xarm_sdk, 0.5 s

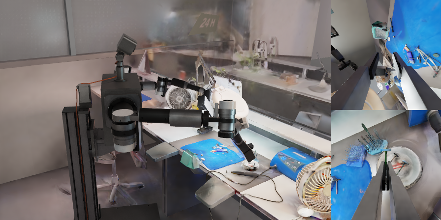R 715 -117 45, 51 33 -79, 21 -94 -25, 1. L 548 154 145, -25 -82 -51, 52 33 -79, 24. Base. Camera 54 -1515 861, 14 93 -34, 99 -15 0
right.set_servo_cartesian([715.0, -116.9, 45.5, -162.4, -33.5, 2.8])
right.set_gripper_position(6)
left.set_servo_cartesian([548.1, 154.0, 144.8, -122.9, 20.1, 150.3])
left.set_gripper_position(249)
base.move(0.0, 0.0, 0.0)

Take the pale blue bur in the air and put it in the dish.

right.set_servo_cartesian([715.7, -119.4, 24.7, -162.5, -33.4, 2.8])
right.set_gripper_position(0)
left.set_servo_cartesian([548.3, 154.1, 144.9, -123.0, 20.0, 150.3])
left.set_gripper_position(224)
